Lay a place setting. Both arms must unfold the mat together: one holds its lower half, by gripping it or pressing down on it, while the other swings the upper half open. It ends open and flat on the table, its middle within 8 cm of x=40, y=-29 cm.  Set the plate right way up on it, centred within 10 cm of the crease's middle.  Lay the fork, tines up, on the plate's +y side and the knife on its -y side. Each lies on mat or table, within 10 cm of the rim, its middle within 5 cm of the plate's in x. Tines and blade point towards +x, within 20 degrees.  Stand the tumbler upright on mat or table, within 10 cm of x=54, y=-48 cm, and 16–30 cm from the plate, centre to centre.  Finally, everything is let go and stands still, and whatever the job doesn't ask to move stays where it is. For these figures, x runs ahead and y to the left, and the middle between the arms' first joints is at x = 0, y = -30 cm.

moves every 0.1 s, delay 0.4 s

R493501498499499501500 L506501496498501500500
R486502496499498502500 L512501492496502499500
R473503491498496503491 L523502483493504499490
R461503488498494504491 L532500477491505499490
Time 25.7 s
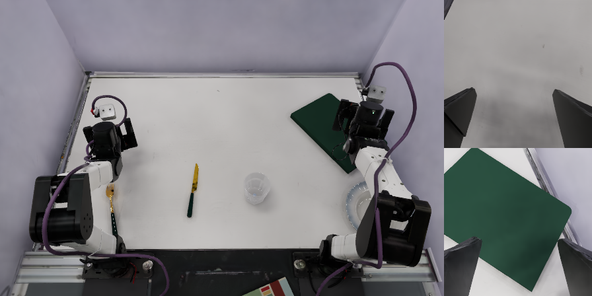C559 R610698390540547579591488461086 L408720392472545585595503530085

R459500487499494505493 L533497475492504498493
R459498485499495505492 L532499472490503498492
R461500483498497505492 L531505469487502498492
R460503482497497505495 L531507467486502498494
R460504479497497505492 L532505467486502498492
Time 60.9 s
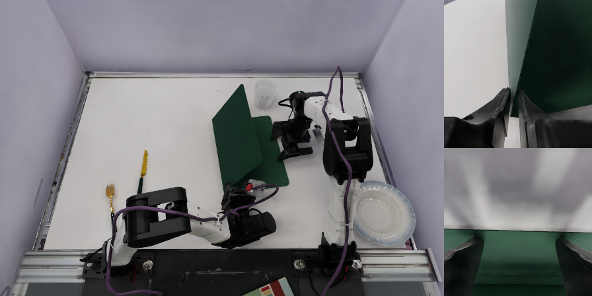C559 R551739388487599496519499402081 L507724350490510599593537506007

R508515489495501495500 L493507499502497470500
R508515489495501495500 L494506499501498470500
R508515489495501495500 L494506498501498469500
R508515489495501495500 L495505498501498469500
R508515489495501495500 L496505498500498469500
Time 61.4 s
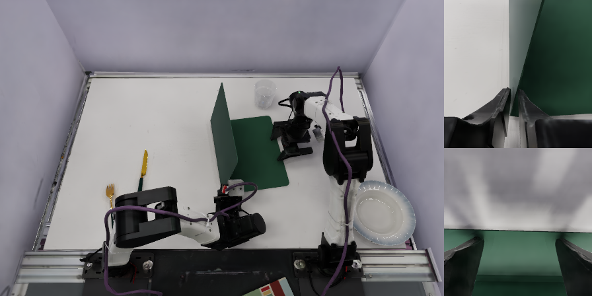C559 R551739388487599496519499402081 L502724350489511599599505510007

R508515489495501495500 L495506498499498469500
R508515489495501495500 L493506497497499469510
R508515488495501495500 L491507496496500470510
R508515489495501495500 L488507495494501472519
R508515489495501495500 L487507495494502472512
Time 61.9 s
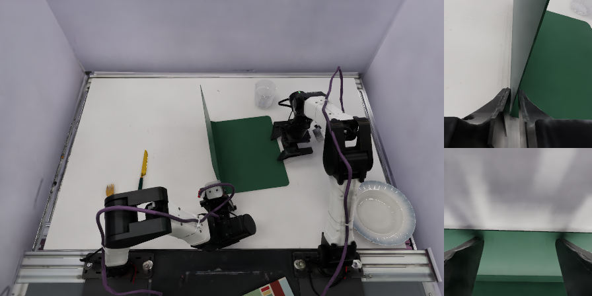C559 R551739388487599496519499402081 L497724349489511599593467514007

R508515489495501495500 L488506495493502472521
R508515488495501495500 L490505496492502471514
R508515489495501495500 L492505498491502472525
R508515488495501495500 L492506499491501472516
R508515488495501495500 L492508500490501474526
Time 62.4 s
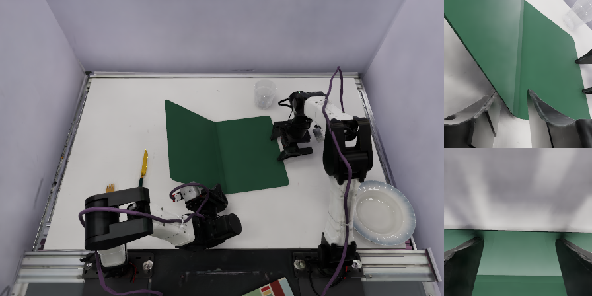C559 R551739388487599496519499402081 L492725348492517598578439517028

R508515489495501495500 L493509500489502474516
R508515489495501495500 L494509498489503475526
R508515488495501495500 L496508495489505476515
R507513489496501495500 L502507488491507484511
R506512490496501496500 L507506484494509491500
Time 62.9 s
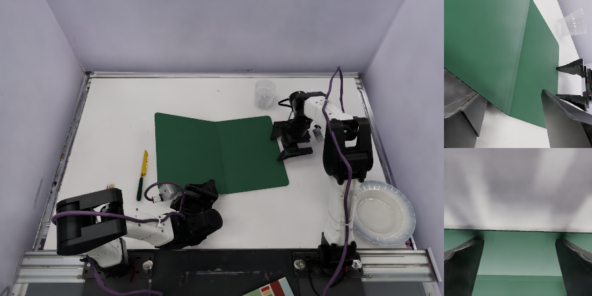C559 R551739388487599496519499402081 L486724348500528596549416525065

R506511490496501496500 L511505483496509496500
R505510491496501496500 L509508483497509500500
R505509491496501497500 L509509484497508502500
R504507492497501497500 L507509484498508503500
R503506493497501498500 L506510484498508503500
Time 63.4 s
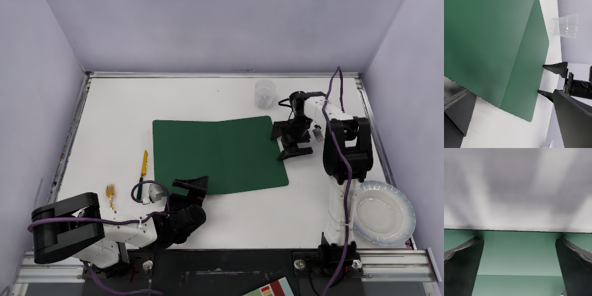C559 R551739388487599496519499402081 L483724347509535593528409531085

R502504493 L504512483498508505500
R502503494498501498500 L504511486498507505500
R502504494 L504511489498506505500
R502504494 L502512492498505505500
R502504494 L501513492497504506500
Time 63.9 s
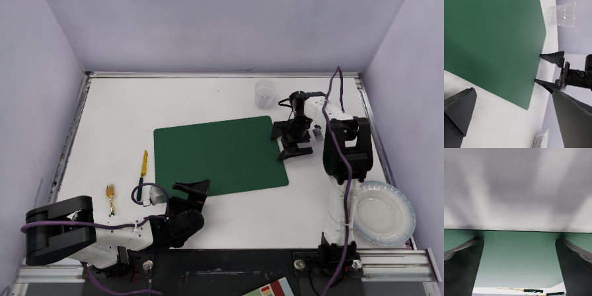C559 R551739388487599496519499402081 L485723343516535592526408530085

R502504493 L501513492497504506500
R502504493 L502513492497504506500
R502504493 L502511494498504505500
R502504494 L501509496499503504500
R502504494 L500507498499502503500
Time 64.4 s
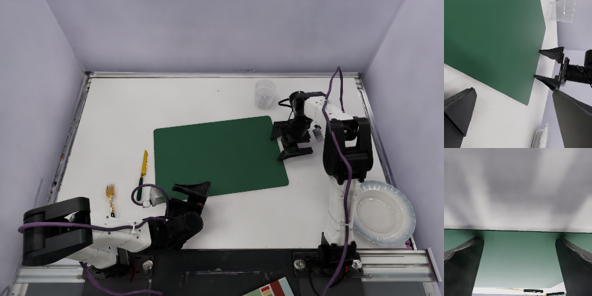C559 R551739388487599496519499402081 L485723342518534592526408529085

R502504493 L500505499
R502504493
R502504493
R502504493
R502504494
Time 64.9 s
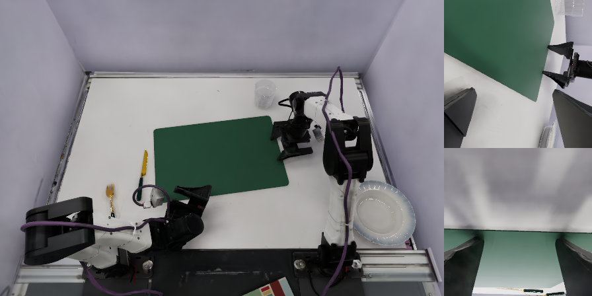C559 R551739388487599496519499402081 L485726340519538591531410531085

R502504493
R502504494
R502504494
R502504493
R502504493
